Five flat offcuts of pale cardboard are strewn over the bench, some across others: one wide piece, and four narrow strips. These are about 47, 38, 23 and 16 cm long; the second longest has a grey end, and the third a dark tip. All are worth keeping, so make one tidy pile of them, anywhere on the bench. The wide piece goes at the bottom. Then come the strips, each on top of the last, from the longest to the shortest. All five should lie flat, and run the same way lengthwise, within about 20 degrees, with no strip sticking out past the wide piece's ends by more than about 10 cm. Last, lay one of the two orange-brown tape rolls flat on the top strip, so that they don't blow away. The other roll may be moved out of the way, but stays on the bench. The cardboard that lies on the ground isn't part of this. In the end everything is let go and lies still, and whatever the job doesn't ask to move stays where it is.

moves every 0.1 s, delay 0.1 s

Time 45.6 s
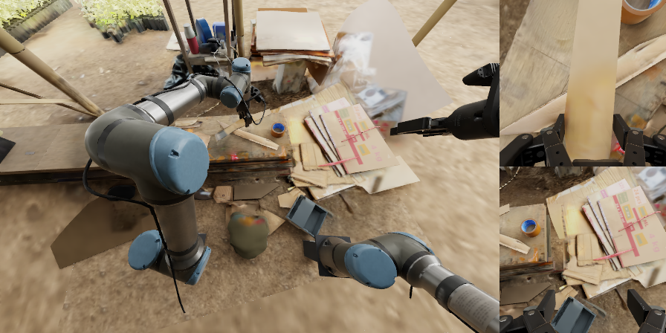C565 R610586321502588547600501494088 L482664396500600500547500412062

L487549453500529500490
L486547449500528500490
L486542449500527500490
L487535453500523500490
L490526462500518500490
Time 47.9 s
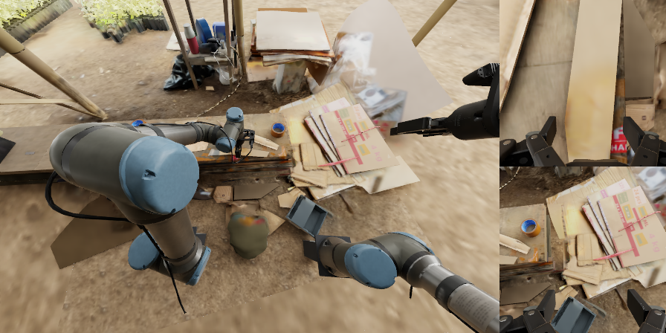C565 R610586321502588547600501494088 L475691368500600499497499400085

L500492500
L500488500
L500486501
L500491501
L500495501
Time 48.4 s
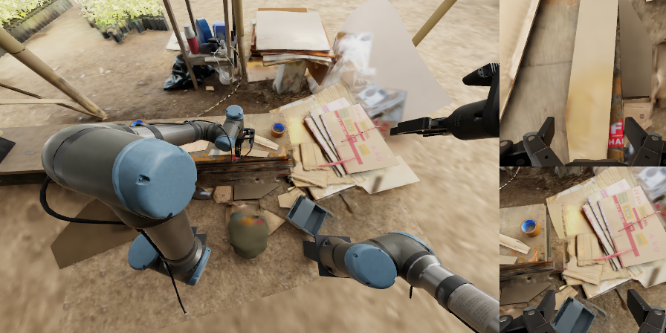C565 R610586321502588547600501494088 L475687368500600499497499400087

L500498501
L500498501
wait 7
L502497506500502500500
L506488520500506500500
L511476538500512500500
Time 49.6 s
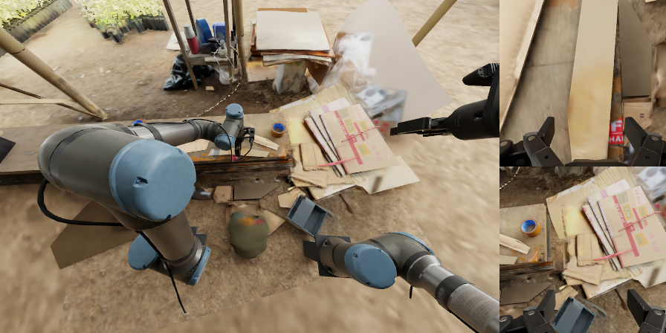C565 R610586321502588547600501494088 L475685371500600500494500400087

L515466552500517500500
L517459558500520500500
L517455557500520500500
L515456550499519500500
L512463539499516500500
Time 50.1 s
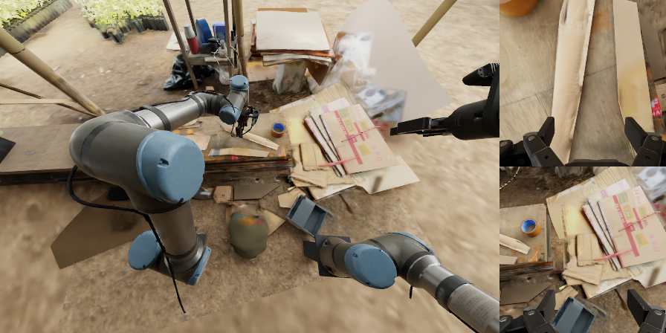C565 R610586321502588547600501494088 L482666395500600500466500406087

L508477524499511500500
L504492510500505500500
L501501502
L500503499
L500502499
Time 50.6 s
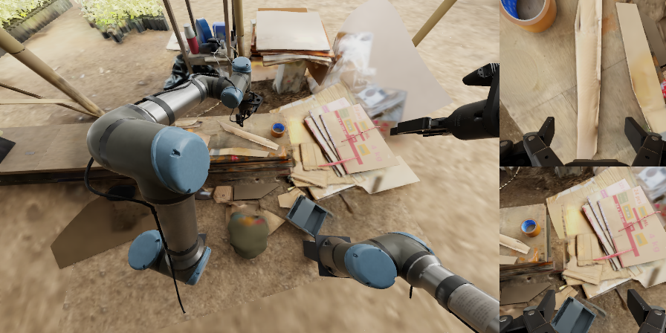C565 R610586321502588547600501494088 L484659401500600500458500409087

L500502499
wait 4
L502521501
L505563500
L506601496
L504595493500499500500
L502552495
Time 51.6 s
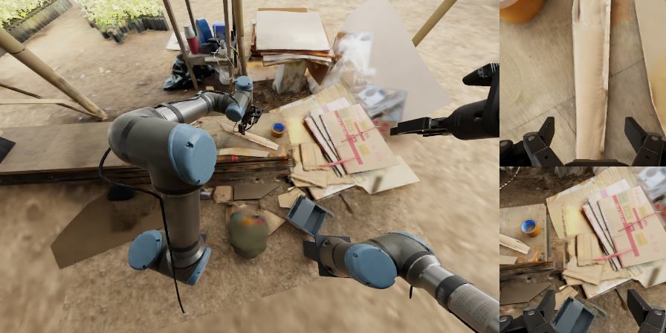C565 R610586321502588547600501494088 L485687400500600500458500409087

L501514498
hold
hold
hold
L500499500500500500460
L500499500500500500460
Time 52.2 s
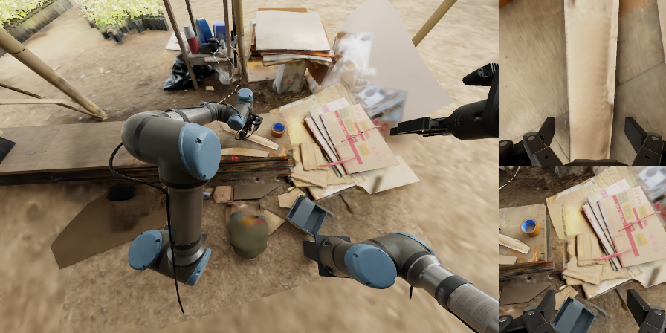C565 R610586321502588547600501494088 L486691399500600500458500409085

L500499500500500500460
L500499501500500500460
L500500500500500500460
L500500501500500500460
L500494501500500500460
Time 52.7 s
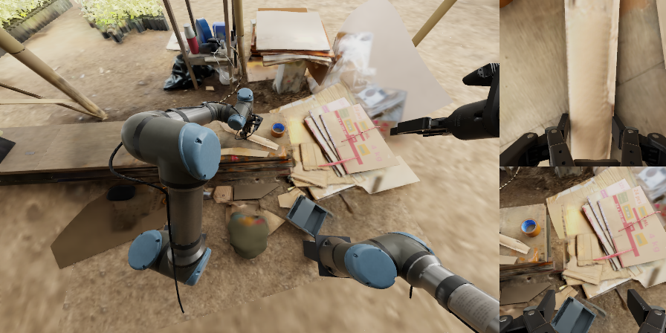C565 R610586321502588547600501494088 L486691399500600500458500409055

L500488500
L500486500
L500484501
L500484501
L500484501
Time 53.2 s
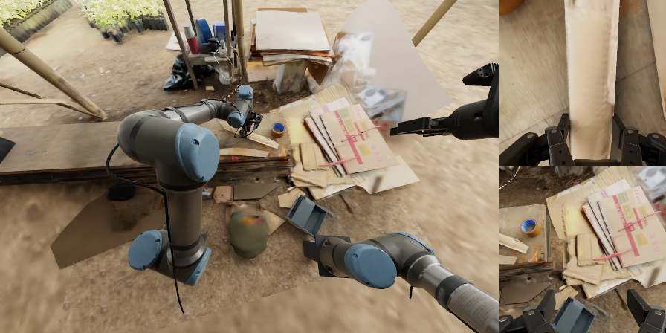C565 R610586321502588547600501494088 L486686399500600499458499409055

L500491501
L500496501
hold
hold
L491499503500499500490
L464500507500495500490
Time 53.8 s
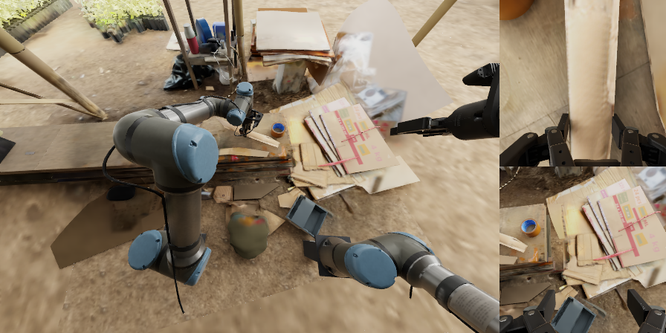C565 R610586321502588547600501494088 L485683400500600500458500409055

L425501512500489500490
L388503510500483500490
L363503504500479500490
L350504491500476500490
L400503490500484500490
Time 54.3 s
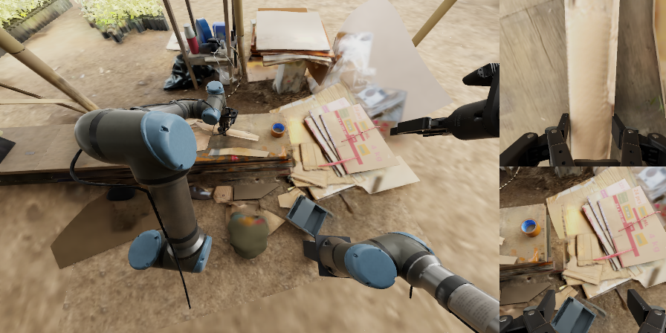C565 R610586321502588547600501494088 L437684402500600500483500401055

L402504480500484500490
L399505470500483500490
L368506454500477500490
L393505452500480500490
L421504458500484500490
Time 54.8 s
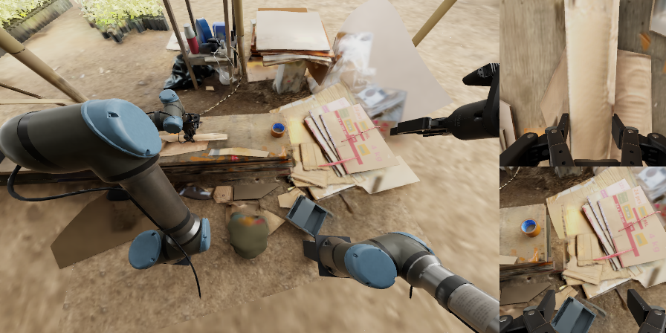C565 R610586321502588547600501494088 L389686387500600500512500401055

L452503471500490500490
L479501486500495500490
L495501496
hold
hold
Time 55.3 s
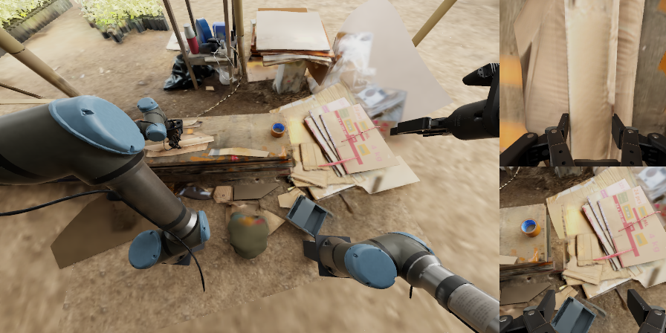C565 R610586321502588547600501494088 L377686380500600500521500402055

hold
L501504499
L500506499
L500506499
L500506499
L500505499
L500505499
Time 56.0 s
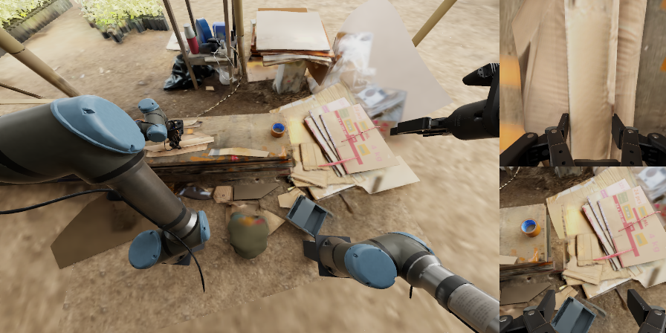C565 R610586321502588547600501494088 L377688380500600500521500402055

L500503499
L500503499500500500533
L500502499500500500533
L500502499499500500533
L500501499499500500523
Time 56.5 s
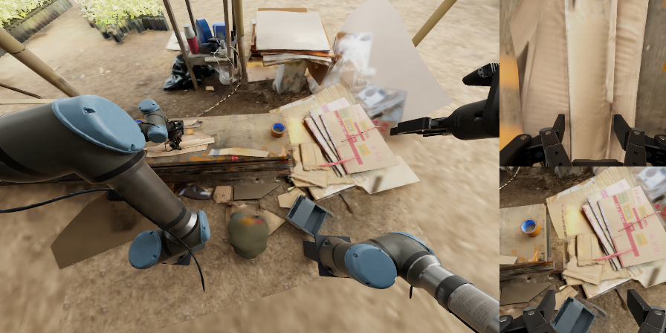C565 R610586321502588547600501494088 L377689380500600500521500402071

L500497500500500500510
L500492500
L501489500
L500487500
L500491501
